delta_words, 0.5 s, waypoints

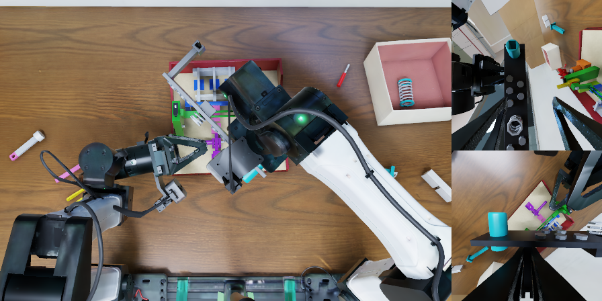R 46 648 236, -18 95 24, -70 -30 65, 10. L -45 683 241, 98 -4 21, -5 91 41, 67. Camera 900, 0 95 32, 100 0 0

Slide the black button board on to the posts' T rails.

R right 13 down 32 near 6 tipnear 1 ccw 12 tipright 2 close 10 L right 1 down 2 near 2 tipnear 1 ccw 1 open 1
